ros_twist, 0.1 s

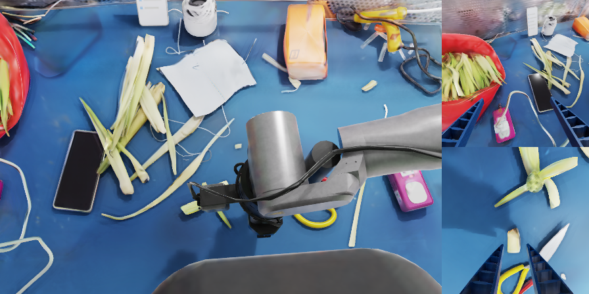R 280 -84 37, 1 0 -100, 100 1 1, 33. L 334 413 245, 74 -31 -60, -37 -93 3, 101. Camera 134 3 779, 35 -3 -94, -7 -100 0

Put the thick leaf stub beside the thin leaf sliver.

right_twist: {linear: {x: -0.004, y: -0.007, z: -0.047}, angular: {x: -0.03, y: 0.01, z: 0.01}}
right_gripper: {position: 0.034}
left_twist: {linear: {x: 0.000, y: 0.000, z: 0.000}, angular: {x: 0.00, y: 0.00, z: 0.00}}
left_gripper: {position: 0.101}
